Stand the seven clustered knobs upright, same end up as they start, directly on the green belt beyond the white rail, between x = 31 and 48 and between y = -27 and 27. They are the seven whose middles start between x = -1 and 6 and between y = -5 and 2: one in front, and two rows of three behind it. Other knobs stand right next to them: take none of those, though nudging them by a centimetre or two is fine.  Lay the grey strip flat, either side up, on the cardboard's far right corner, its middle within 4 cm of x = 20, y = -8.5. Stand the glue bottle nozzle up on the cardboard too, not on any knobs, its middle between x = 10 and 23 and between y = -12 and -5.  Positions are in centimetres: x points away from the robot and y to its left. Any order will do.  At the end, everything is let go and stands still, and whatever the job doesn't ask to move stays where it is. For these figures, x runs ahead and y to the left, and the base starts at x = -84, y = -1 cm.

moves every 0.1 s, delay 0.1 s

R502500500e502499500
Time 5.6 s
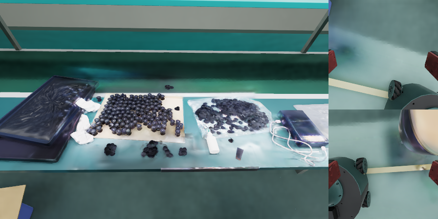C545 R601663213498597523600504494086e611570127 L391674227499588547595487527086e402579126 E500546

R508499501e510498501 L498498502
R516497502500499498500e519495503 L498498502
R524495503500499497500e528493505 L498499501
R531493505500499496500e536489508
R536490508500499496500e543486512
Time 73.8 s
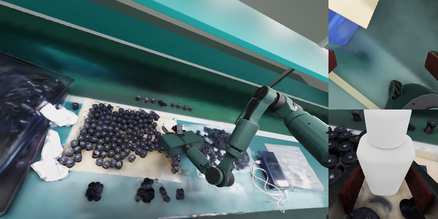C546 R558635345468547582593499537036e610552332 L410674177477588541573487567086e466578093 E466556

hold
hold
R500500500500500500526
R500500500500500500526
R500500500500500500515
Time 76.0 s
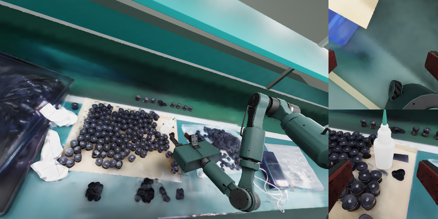C546 R565622328468547582593500536062e610558331 L410674177477588541573487567086e466578093 E466556

hold
hold
hold
hold
hold
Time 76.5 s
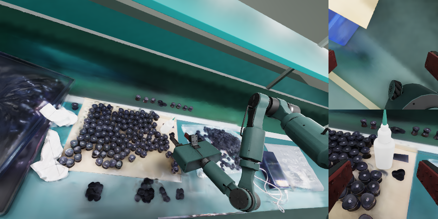C546 R565622328468547582593500536062e610558331 L410674177477588541573487567086e466578093 E466556

hold
hold
hold
hold
hold
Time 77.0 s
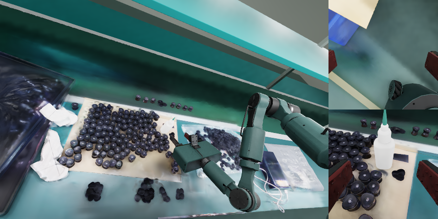C546 R565622328468547582593500536062e610558331 L410674177477588541573487567086e466578093 E466556

done
